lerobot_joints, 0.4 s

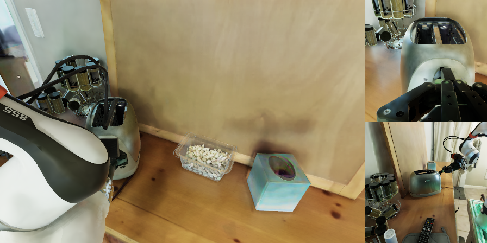R joints -27 -9 -37 -152 69 101 39, 367 -196 162, 78 57 -25, 59 -81 -1, 0. Camera 93 -550 549, 73 34 -59, 46 -89 5
{"j1.pos": -27.4, "j2.pos": -9.3, "j3.pos": -37.0, "j4.pos": -152.2, "j5.pos": 69.0, "j6.pos": 100.6, "j7.pos": 38.6, "grip.pos": 0}

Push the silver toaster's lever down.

{"j1.pos": -27.1, "j2.pos": -2.9, "j3.pos": -37.9, "j4.pos": -151.8, "j5.pos": 71.0, "j6.pos": 98.1, "j7.pos": 32.8, "grip.pos": 0}
